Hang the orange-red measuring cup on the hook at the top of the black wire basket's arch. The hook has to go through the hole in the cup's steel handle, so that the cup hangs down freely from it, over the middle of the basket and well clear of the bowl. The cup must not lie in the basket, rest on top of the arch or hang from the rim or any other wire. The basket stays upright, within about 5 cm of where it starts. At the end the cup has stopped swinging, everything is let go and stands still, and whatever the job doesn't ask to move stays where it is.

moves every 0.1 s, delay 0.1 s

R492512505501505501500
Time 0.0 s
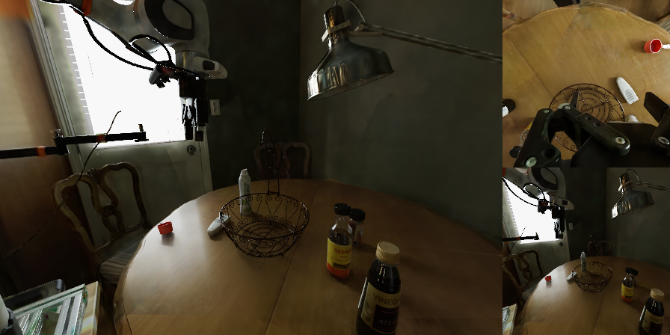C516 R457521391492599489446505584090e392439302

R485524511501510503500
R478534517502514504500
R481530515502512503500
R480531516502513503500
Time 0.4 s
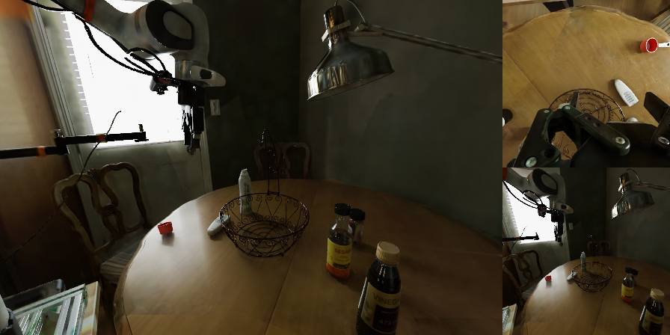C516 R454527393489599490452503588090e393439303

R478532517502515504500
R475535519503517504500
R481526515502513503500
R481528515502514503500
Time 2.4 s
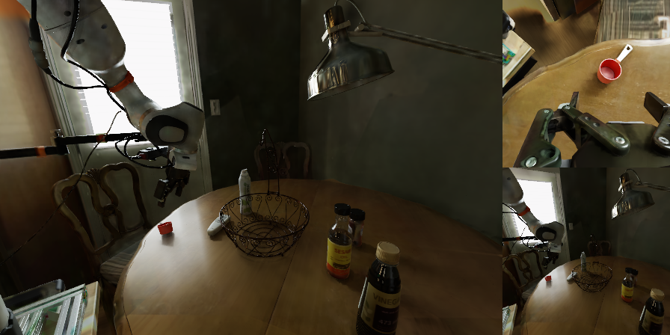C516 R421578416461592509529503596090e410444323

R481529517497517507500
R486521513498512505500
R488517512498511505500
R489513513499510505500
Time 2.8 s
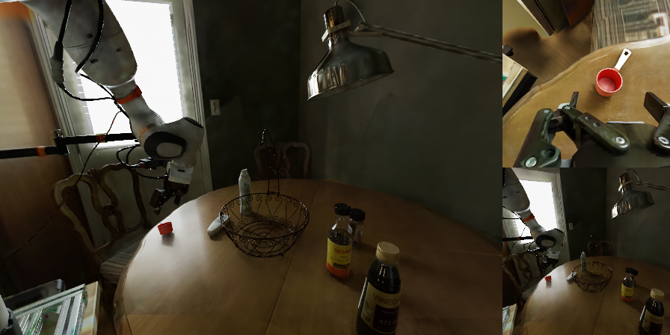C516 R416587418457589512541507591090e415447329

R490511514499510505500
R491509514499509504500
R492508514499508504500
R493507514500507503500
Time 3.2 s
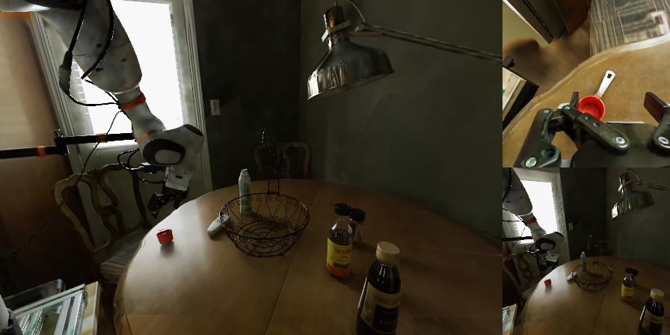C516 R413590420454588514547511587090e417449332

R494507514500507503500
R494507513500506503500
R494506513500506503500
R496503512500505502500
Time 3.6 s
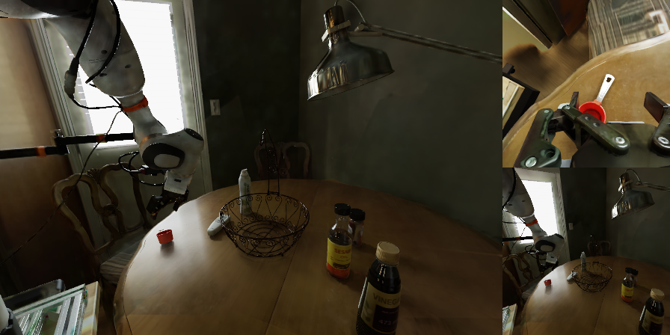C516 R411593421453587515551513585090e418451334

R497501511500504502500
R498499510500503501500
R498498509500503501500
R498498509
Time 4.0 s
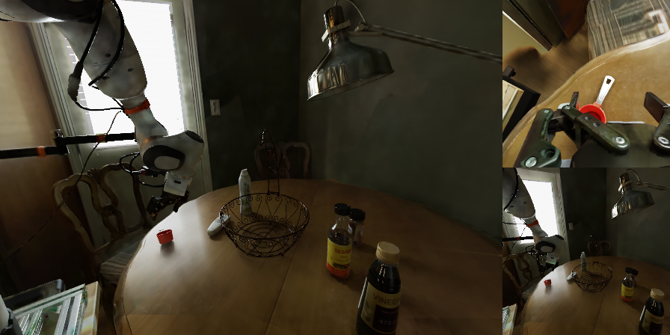C516 R411594421452587516552513584090e419451335

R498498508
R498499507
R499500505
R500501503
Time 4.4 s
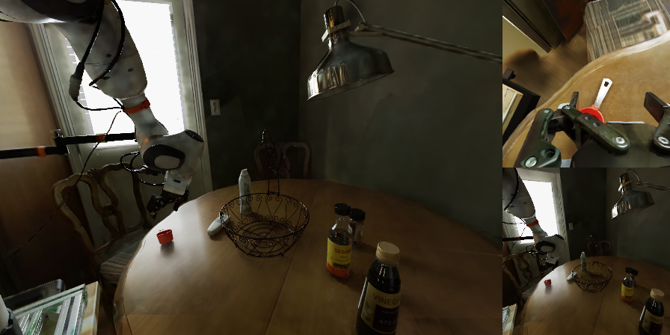C516 R410593423452586516553514583090e419452335

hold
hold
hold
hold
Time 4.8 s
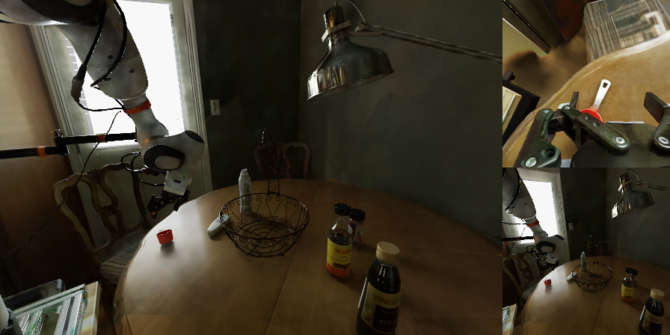C516 R410594424452586517554514583090e419452336

hold
R506502486496501493500
R512505474493503487500
R517508460489503481500
R519507449487503477500
R513509456490502482500
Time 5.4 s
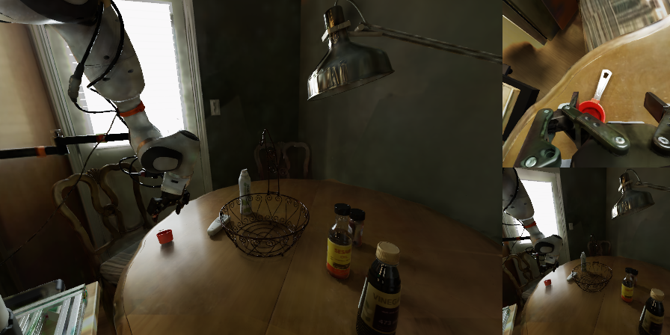C516 R413597420461591512558514580090e418451335

R507512466494501488500
R503516477497500493500
R503520484498499496500
R504521488498498497500
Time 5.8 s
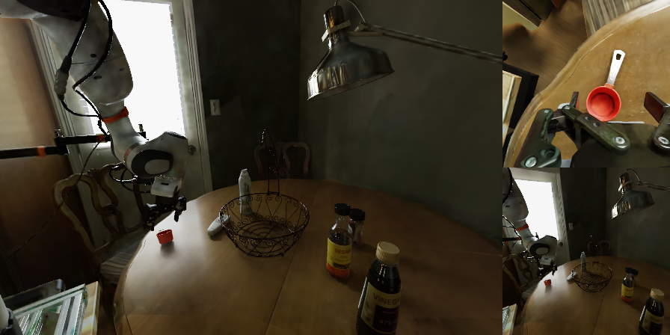C516 R414601413472596508561512578090e414450335

R503521491498498498500
R503518492498498498500
R502515494499498498500
R503511495
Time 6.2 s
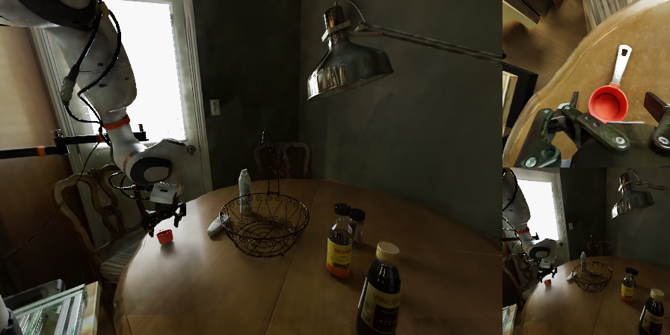C516 R414606412472596507562512578090e416452338

R503508496
R504505496499498498491
R504503496499498498491
R504502496499498498483
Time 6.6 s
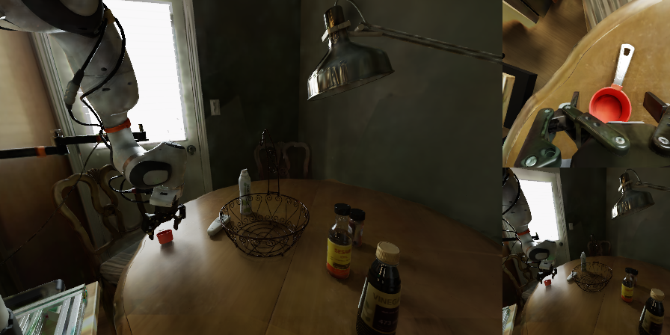C516 R413608411473596508562511578085e417453339

R504502496499498498491
R505502495499498499482
R504502496499498499490
R502501496499499499482
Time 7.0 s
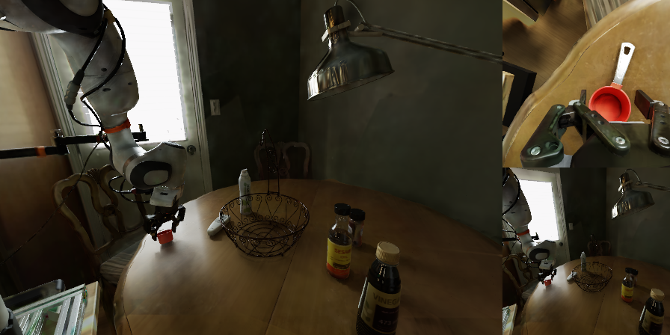C516 R414608411474596507561511578065e417453339

R501500497499499500490
R499499498499500500480
R499499498499500500487
R499499498499500500460
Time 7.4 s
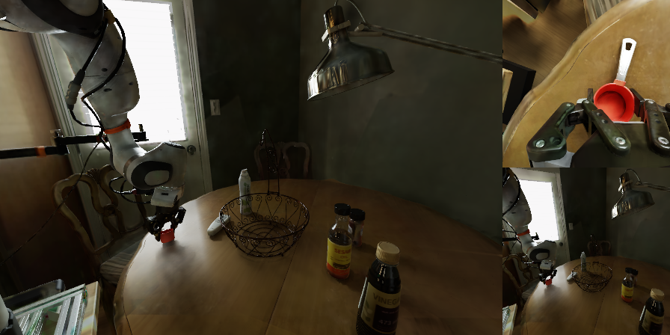C516 R415608411474596507561511579053e417453339

R499499498500500501460
R500493498500500501460
R501488498
R504471497
R507455496
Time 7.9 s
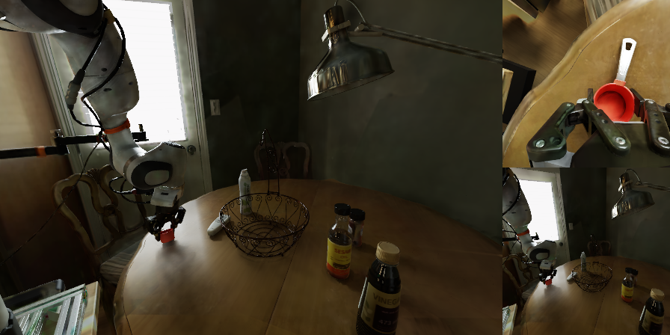C516 R414608411474596506560511579053e416453339

R508458497
R506467497
R503480495
R500491493
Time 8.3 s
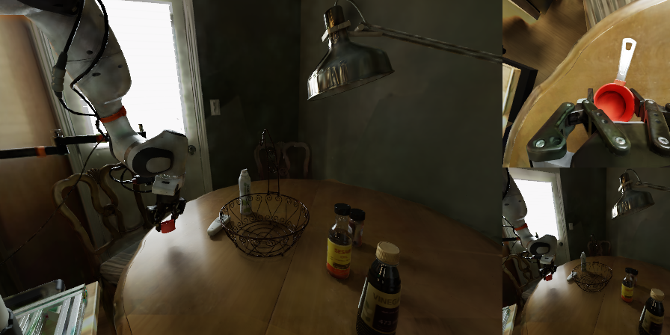C516 R416599412474596506560511579053e413449333

R500496493
R500496494
R500495497
R500495499
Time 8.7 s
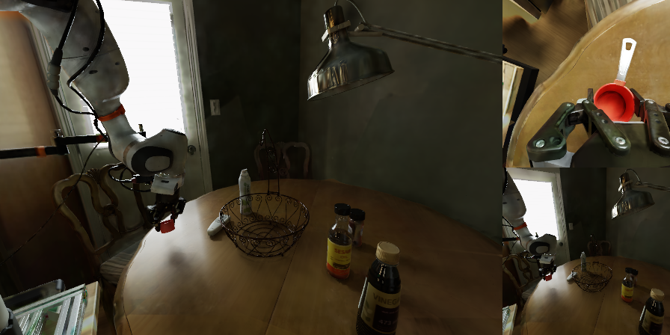C516 R417598410474596506560511579053e412448332

R499495500
R498497500
R498499500
hold
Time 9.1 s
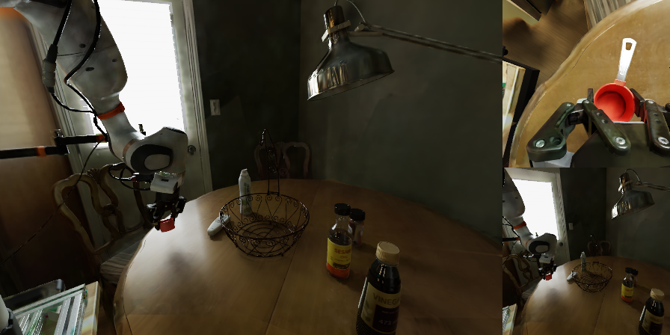C516 R417597410474596506561511578053e412448331

hold
hold
hold
hold
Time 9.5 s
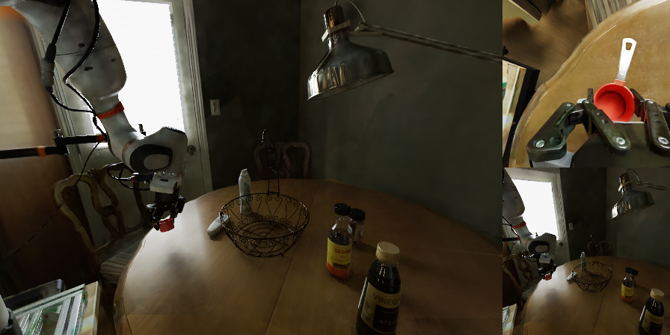C516 R416597410474596506561511579053e412447331

hold
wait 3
R505478500506503497490
R509454499513506495490
R520435494518510493490
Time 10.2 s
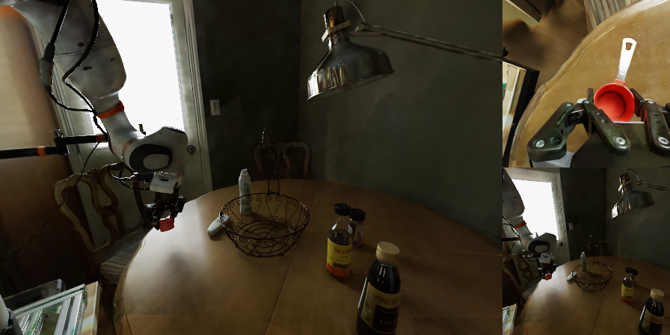C516 R416595410473596509562510578053e410446328

R530423486521513490490
R539421478520516490490
R543423473519518491490
R547428471518520493490
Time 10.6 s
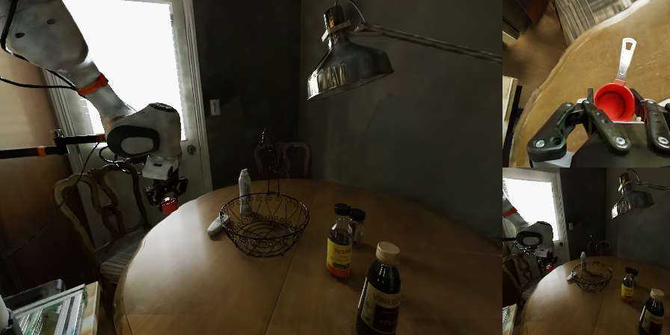C516 R424576410480593530572493569053e398441312

R548431470517520496490
R549435470516521499490
R549438471515521502490
R549440472515521504490
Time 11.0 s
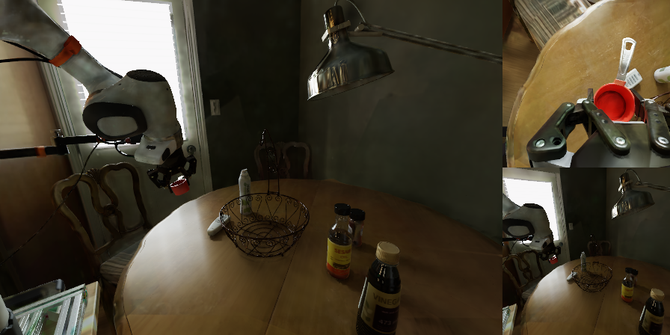C516 R439556403493587549584479550053e384441293

R550442473515521506490
R551445473515521508490
R552447473515521510490
R554450474514521512490
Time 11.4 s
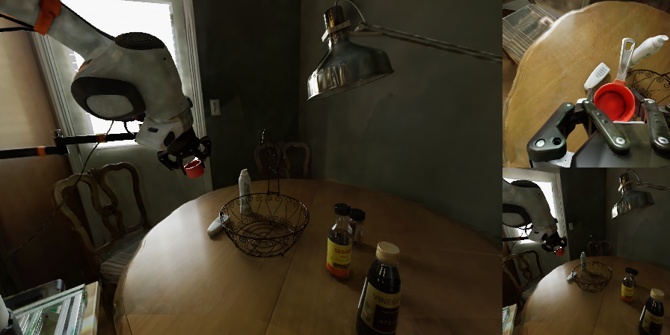C516 R456539396501578562593476529053e376443283

R556451476514521513490
R548460482512517512490
R539470488509513510490
R528480493507510508490
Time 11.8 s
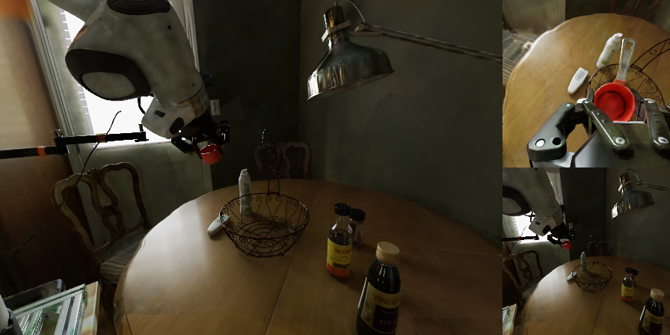C516 R471527388507569572598482508053e373445280

R522487496505508507490
R518491498504506507490
R517492498503505507490
R517493499502504506490
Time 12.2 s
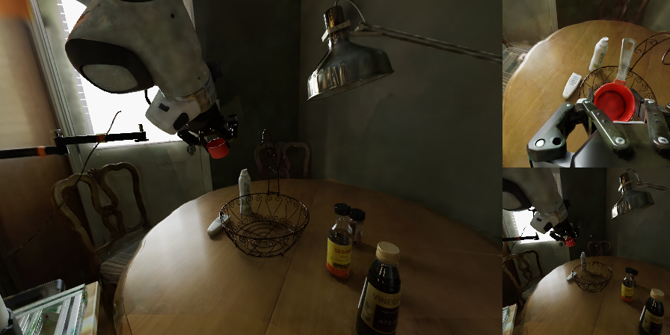C516 R476523385509566575599485501053e374445279

R517494499502504506490
R517494499502504506490
R517494499502505506490
R515495499501504505490
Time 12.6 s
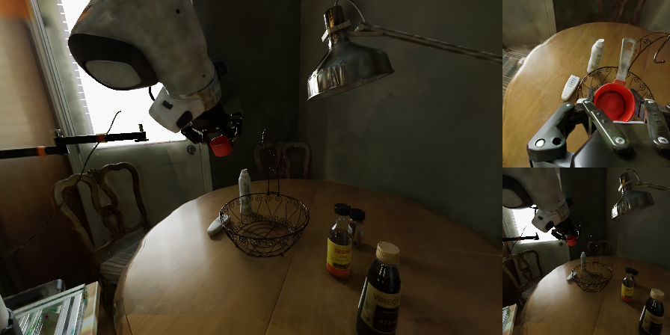C516 R479521384509565576599488498053e375444280

R512497500501503504490
R509498501501502504490
R508498501501502504490
R508498501500502504490
R508498501500502504490
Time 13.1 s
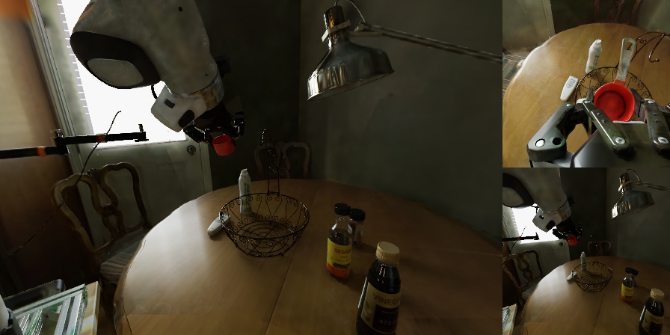C516 R480521384510564576599489497053e375444280

R507499501500502503490
R505500501
R502501501
hold
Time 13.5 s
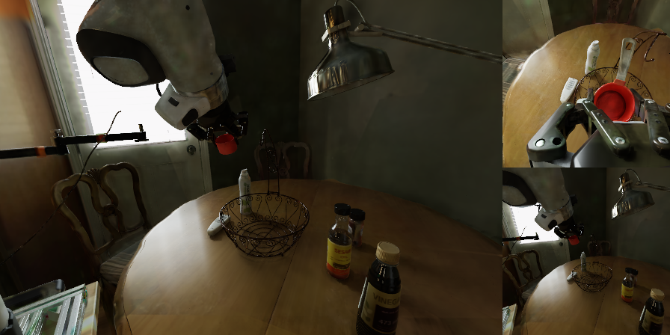C516 R482520384510564576599491495053e377444281

hold
hold
hold
hold
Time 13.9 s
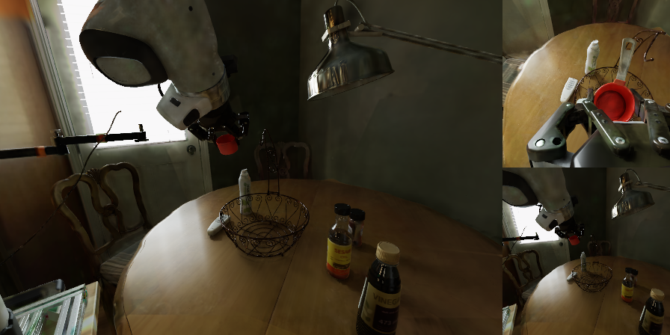C516 R482520384509564576600492494053e377443282

hold
hold
hold
hold
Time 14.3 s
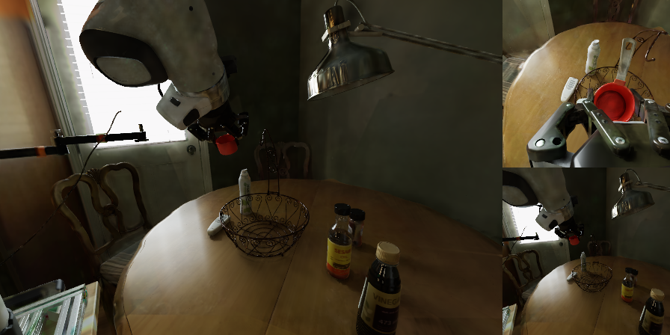C516 R482520385509564576600492495053e377443282

hold
hold
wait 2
R500502499
R500502499
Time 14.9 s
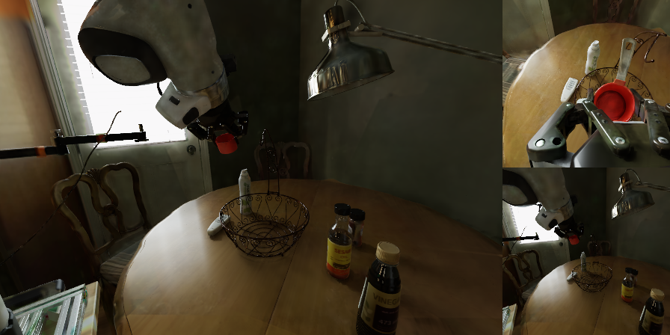C516 R482520385509564576600492495053e377443281

R500502499
R512507497
R523511495
R524512496
R529513498500498500490
R530512502
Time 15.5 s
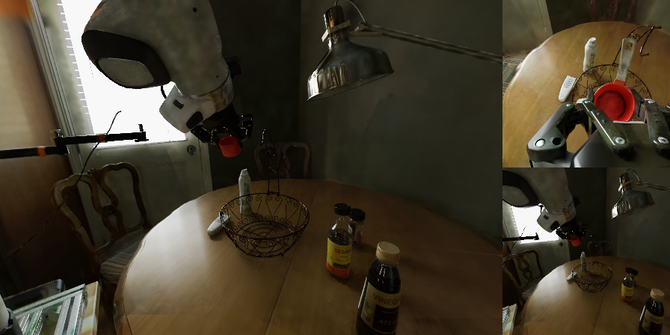C516 R485522382510564576599492493053e379443282

R529510504
R526508505
R522506507
R519505508501497499490
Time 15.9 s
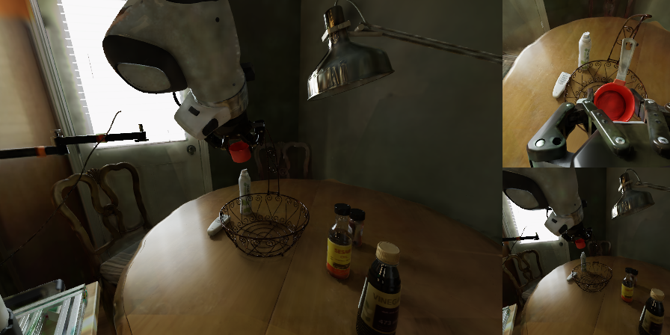C516 R491525381510565575600493494053e385441285

R516504509502497499490
R515503509502498499490
R513503511502498500490
R512503512
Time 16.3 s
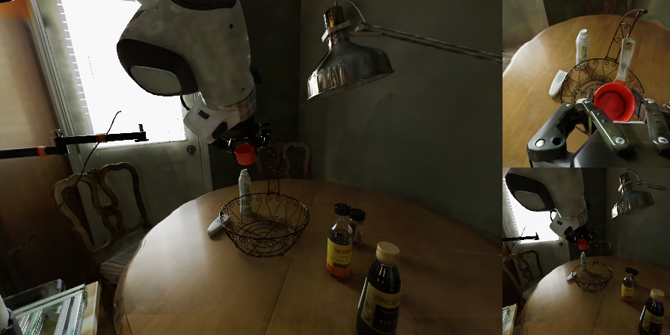C516 R494527381509566575600492495053e389440288

R511503512503498500490
R509501511503498499490
R508500509503499499490
R508499507
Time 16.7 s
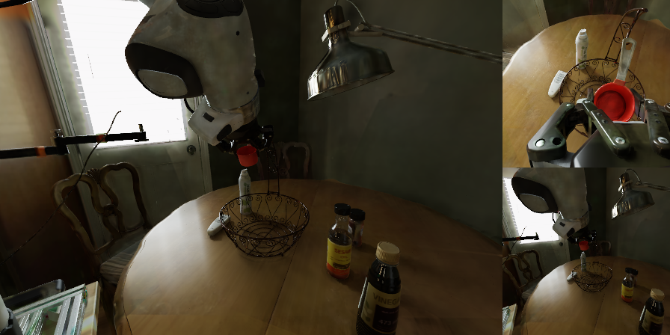C516 R495528383509566575600493495053e391440289

R507498507
R507498506
R507499505
R505501504
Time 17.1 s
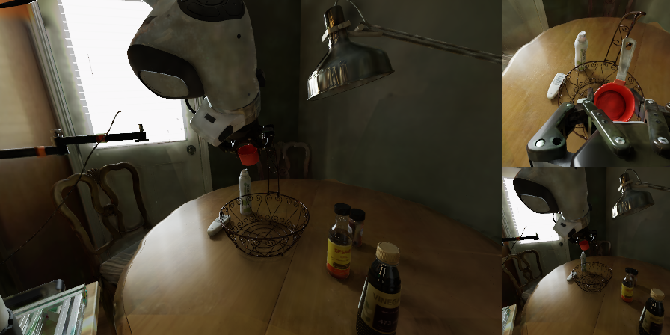C516 R496528384509564576600492495053e391440290

R503501502
hold
hold
R498499500
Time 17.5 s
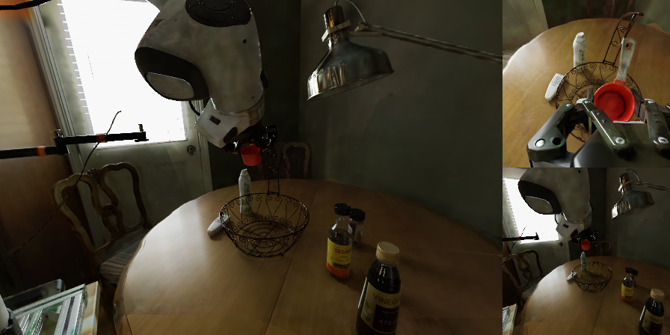C516 R498528384509564576600492496053e393440291

R498499499
R498499499
R498499499
R498499499
R498499499
R498499499
R498499499
R499500502
R499501504
R500504506
R501506507
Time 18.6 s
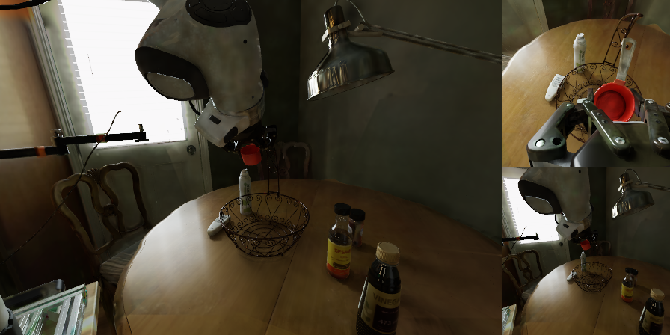C516 R497528385509564577600492496053e393440291

R503509508
R504512507500500499490
R505515508502500498490
R506517508503500498490
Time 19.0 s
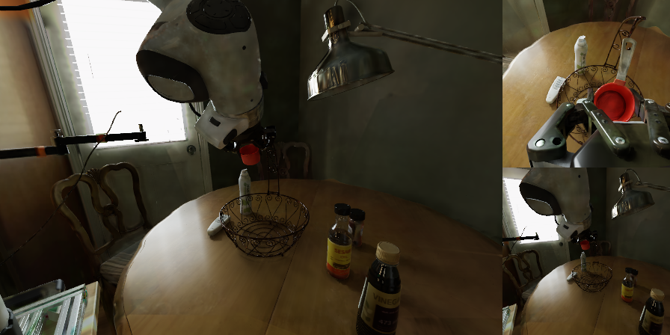C516 R497528387508562578600492496053e394440291

R506519507505500497490
R506520506505501497490
R505521506508501496490
R504522507511501495490
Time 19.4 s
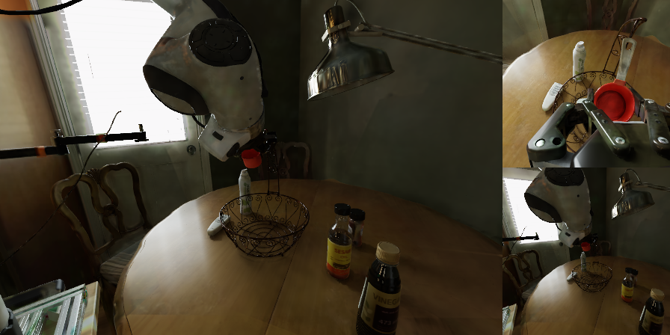C516 R498531389509556583599490495053e397439293

R503523508514500494490
R503524509516500494490
R504524509516500493490
R504525510516500493490
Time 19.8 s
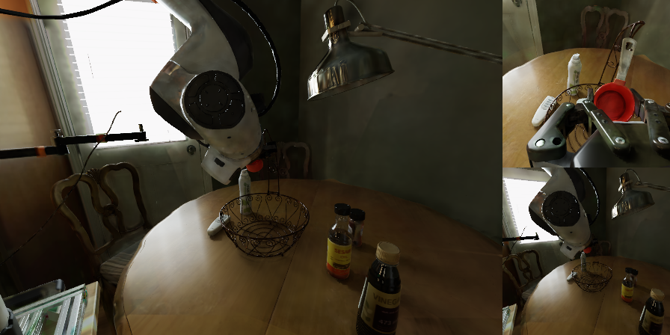C516 R499534392513539591599485492053e402439296

R504526512516500493490
R504527514517500494490
R504528515517499494490
R504529515516499494490
